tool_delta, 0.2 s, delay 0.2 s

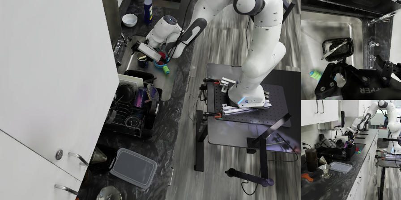R -74 1031 898, -51 86 2, -82 -49 28, 88. Camera 1187, 0 86 50, 100 0 0

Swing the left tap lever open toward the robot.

R508501493501499503499
